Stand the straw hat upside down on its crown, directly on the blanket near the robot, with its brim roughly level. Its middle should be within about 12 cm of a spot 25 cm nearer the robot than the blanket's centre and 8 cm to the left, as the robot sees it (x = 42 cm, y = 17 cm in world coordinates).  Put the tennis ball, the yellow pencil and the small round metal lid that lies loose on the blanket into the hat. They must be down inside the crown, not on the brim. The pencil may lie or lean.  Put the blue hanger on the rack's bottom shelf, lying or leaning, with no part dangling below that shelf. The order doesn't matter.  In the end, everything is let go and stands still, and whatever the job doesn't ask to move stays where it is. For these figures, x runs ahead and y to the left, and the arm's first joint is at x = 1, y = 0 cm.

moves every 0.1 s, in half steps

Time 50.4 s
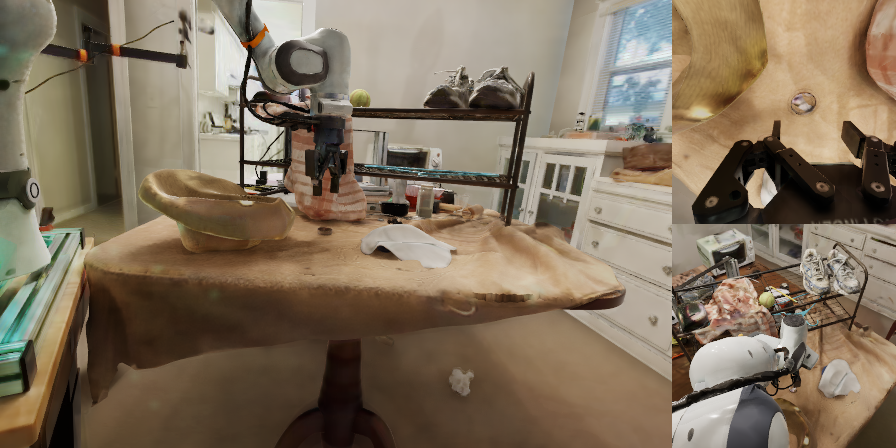C513 R495535466500600499554501584065e405406420

R496498500
R496498500
R495498502
R496496500
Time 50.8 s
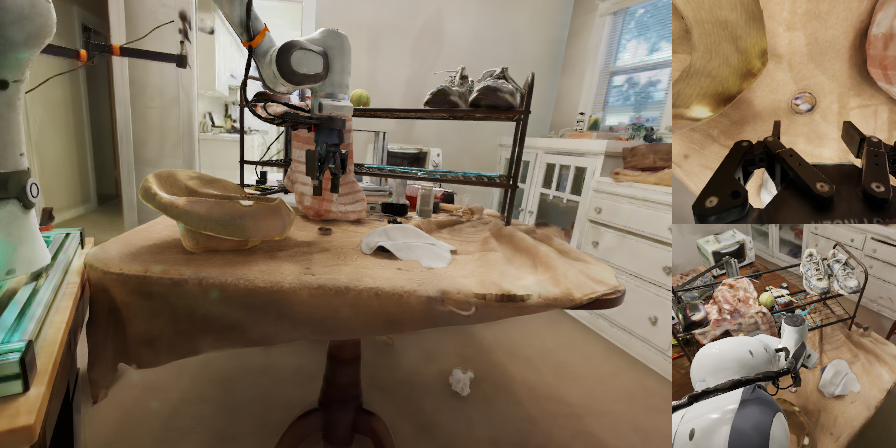C513 R495535466500600499554501584065e405406420

R496496500
R496496500
R496496500
R496498500
R496500498
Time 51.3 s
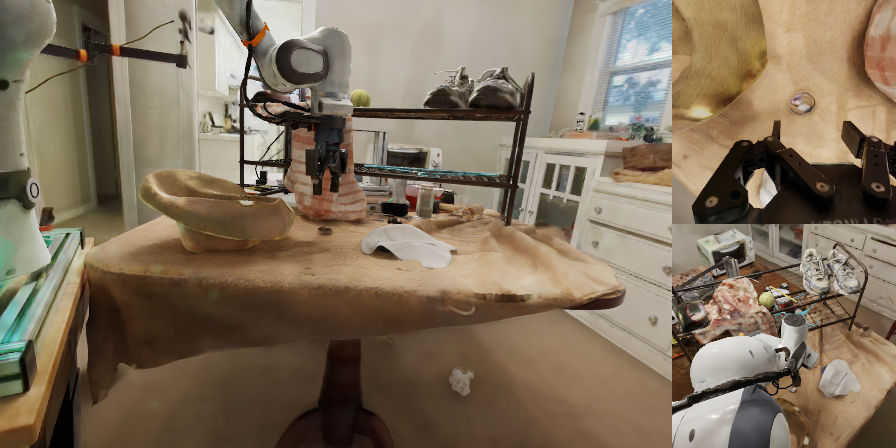C513 R495535467500600499553500584065e405406420

R496500498
R497502497
R497502497
hold
hold
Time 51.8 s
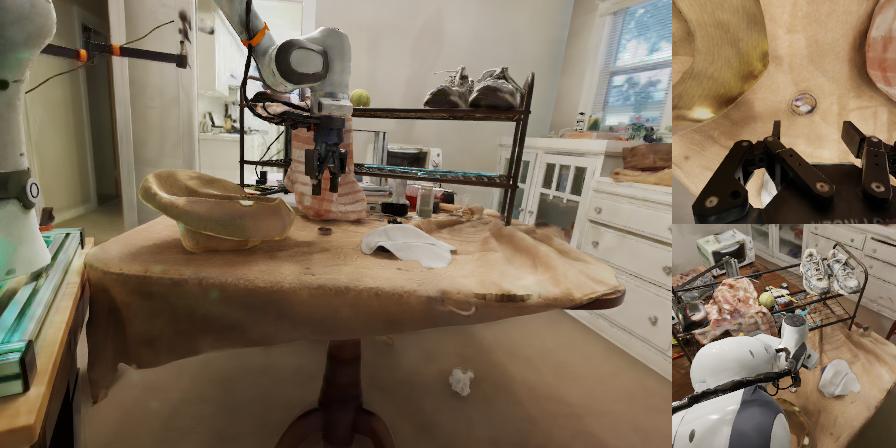C513 R495535466499600499554501584065e405406419

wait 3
R502516501
R502534501
R505562502
R513580501
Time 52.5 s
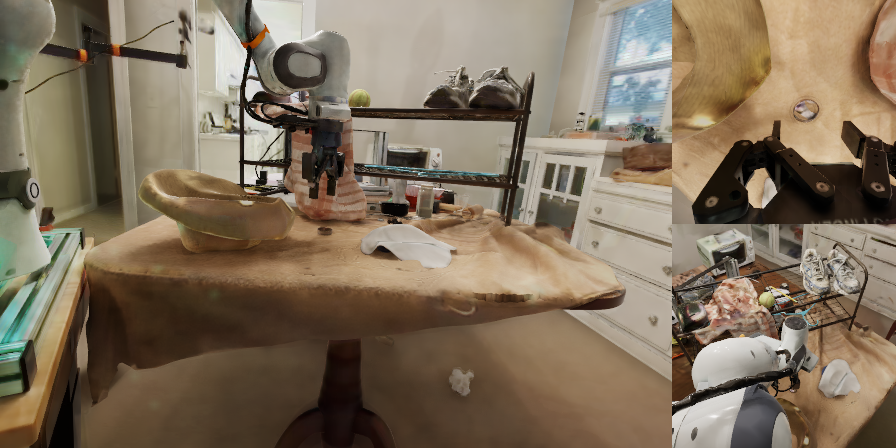C513 R493538467498600501554500584065e406407420

R518580499
R521578498496500494500
R520570500496500494500
R520560505
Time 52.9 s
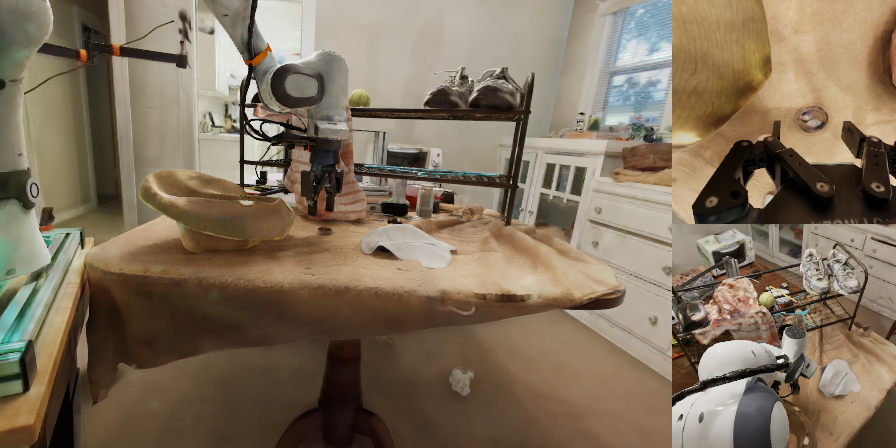C513 R493547466498600500554501584065e408411424

R519548506
R521542507
R523536508
R524534506
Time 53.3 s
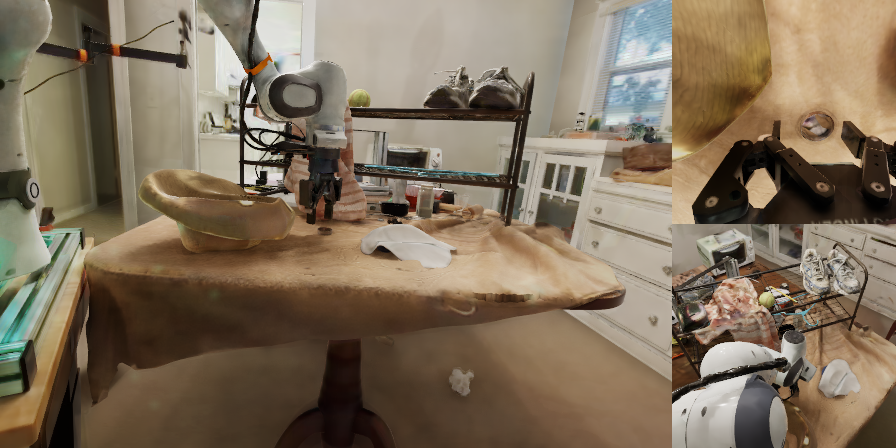C513 R492552466498600500554501584065e409413425

R524534506
R524534506
R523534508
R523532508
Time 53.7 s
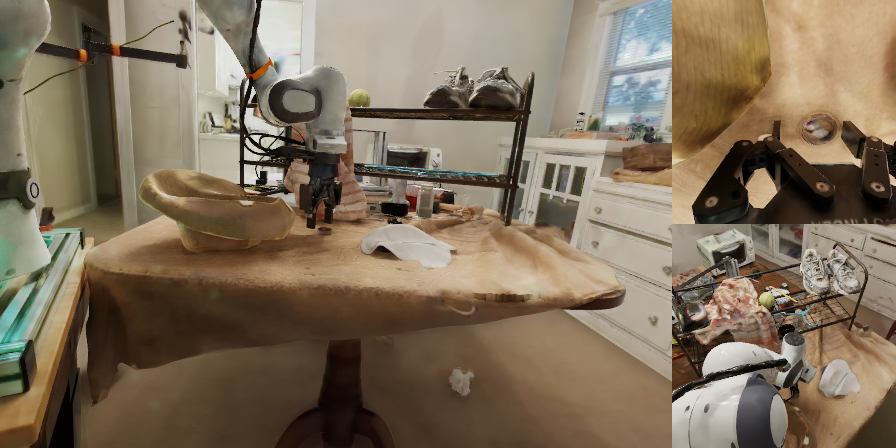C513 R492554465498600500554501584065e410414426

R523528508
R523522508
R523518508
R523516508
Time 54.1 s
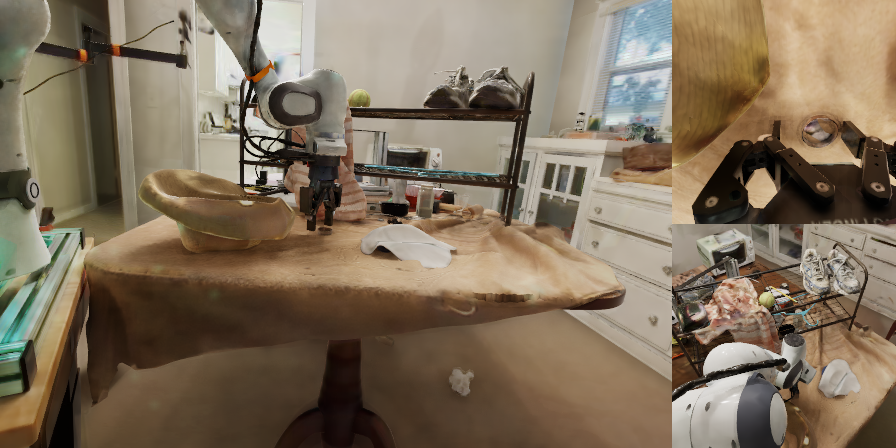C513 R493555466499600500554501584065e411415427

R521516507
R517516506499498497460
R512514503499498497460
R507508503501500498460
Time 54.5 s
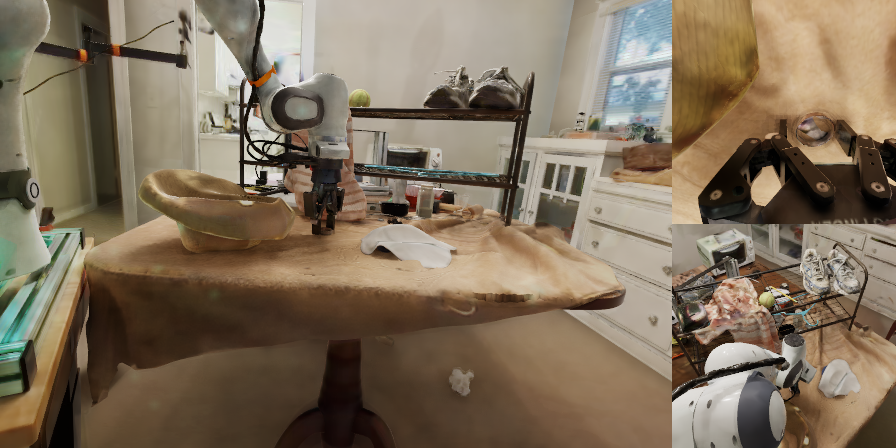C513 R495558466500600500553500585048e412417428

R504502502500500500460
R500496500500500500460
R498498499500500500460
R496498498500500500460
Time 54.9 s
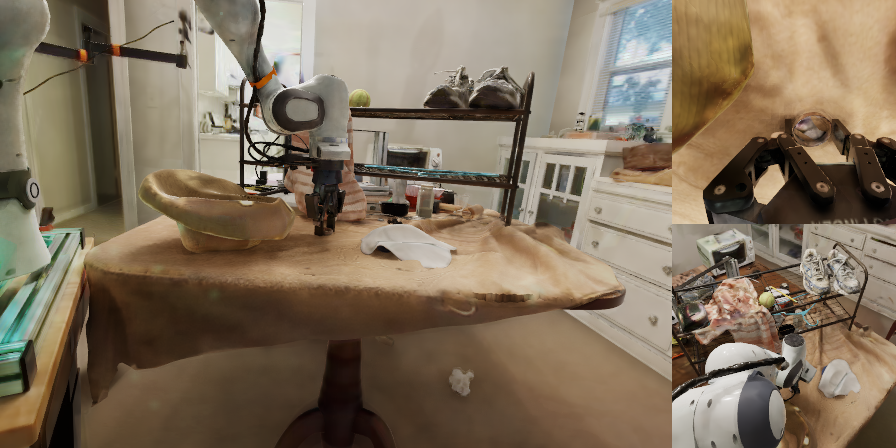C513 R495558467500600500553500584043e412418429

R496498498
R496498498
R496498498
R496498498
R496498498
R496498498
R496498498
R496498498
R496498498
R496498498
R496498498
R496498498
R496498498
R496498498
R496498498
R496498498
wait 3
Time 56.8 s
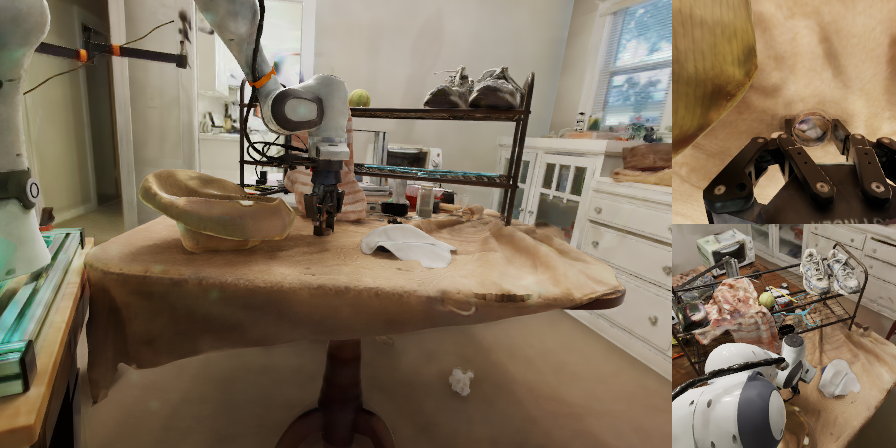C513 R495558466500600500553500584043e411417428

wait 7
R502478501
R503456499
R501414498
R498382495
R487360490
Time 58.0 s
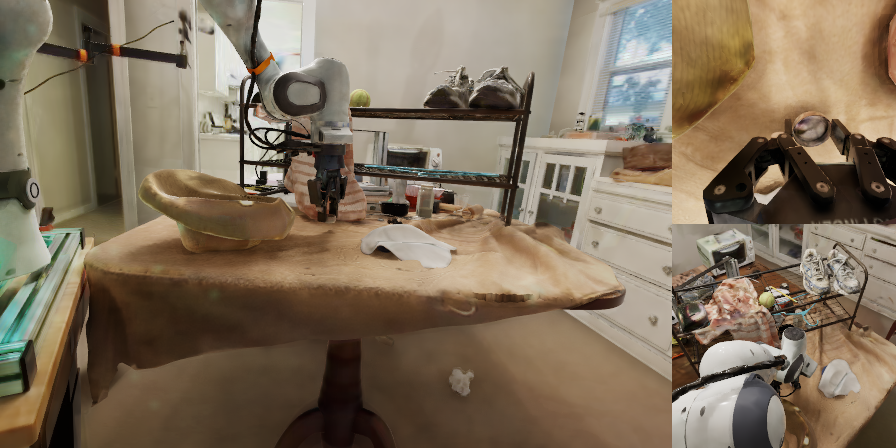C513 R497547468502600501552498585043e408412425

R479350488498506505490
R458358472498512505490
R439368459498518505490
R421404447498524505490
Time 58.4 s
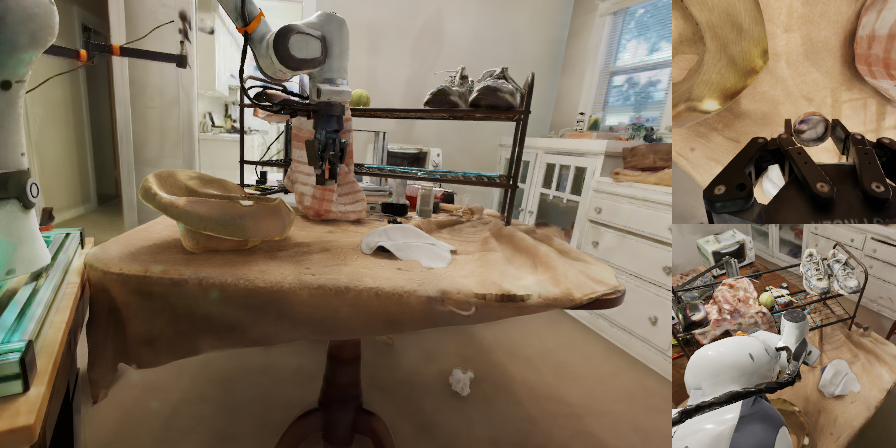C513 R494526465502600501556498583043e402402414

R408434441498526505490
R406458440498528504490
R405474439498528504490
R406482440501530503490
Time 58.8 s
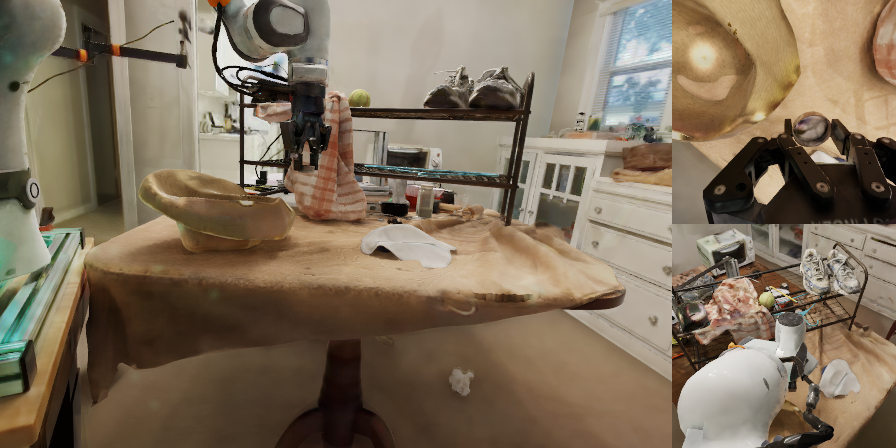C513 R482520457501600498565501576043e397393399

R412486442502530501490
R414488443504530500490
R413488445504530500490
R416486449506530501490
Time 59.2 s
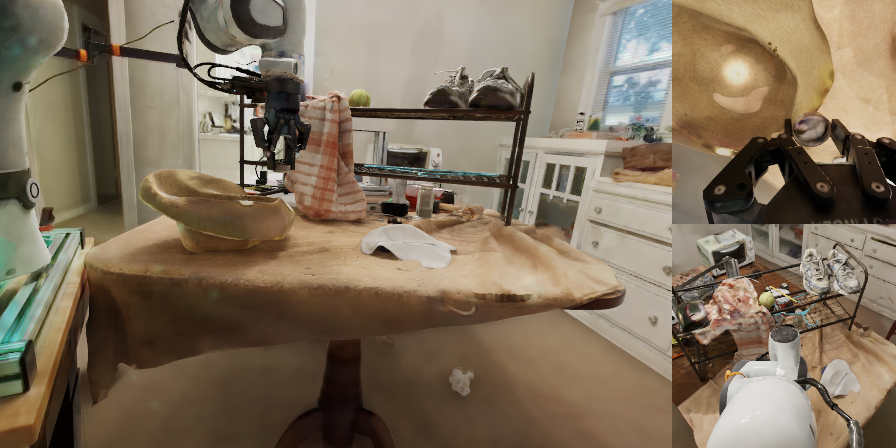C513 R469519448500600497574502567043e395389382

R416484449506530501490
R419484450507532499490
R426484449505530498490
R448484459505524498490
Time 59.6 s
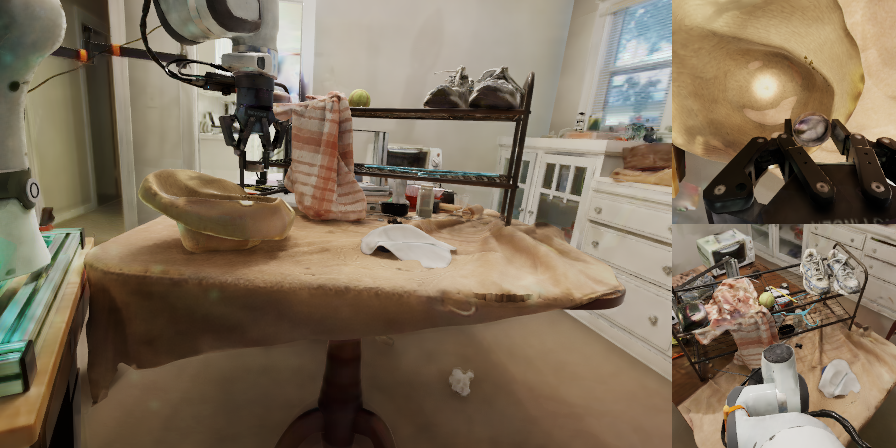C513 R456519442499600499582501557043e394389365

R460484462503522499490
R468486464501520498490e469506442
R474488464498520499490
R479490464496518498490
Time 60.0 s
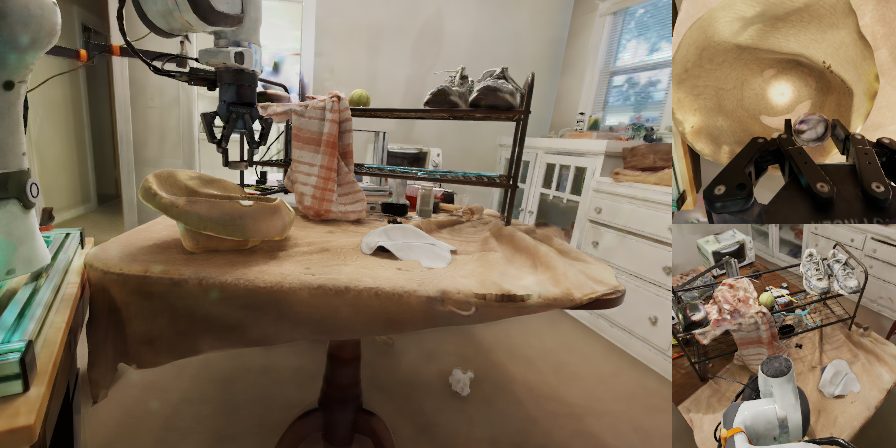C513 R450518439499600502586500552043e391390356

R484492467495516498490
R490492469495514498490
R494492471495514498490
R495492472495514498490
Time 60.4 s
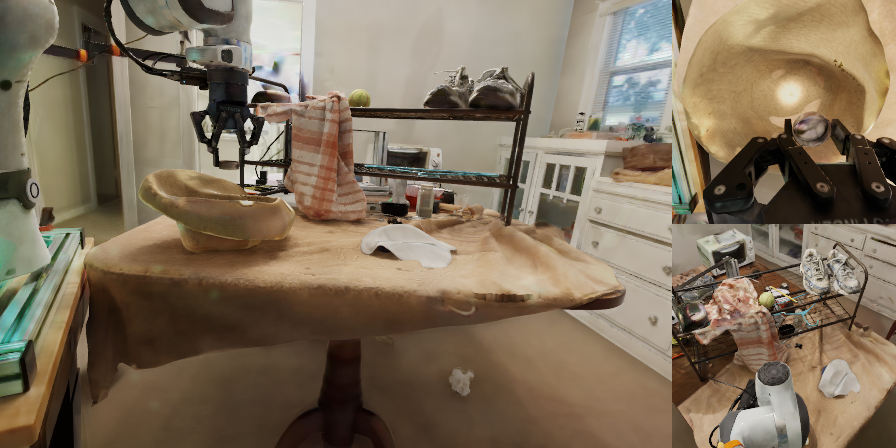C513 R446518436499600502588500548043e388391352

R497492472495514498490
R498492475495512498490
R504492477496510498490
R507492479496508498490
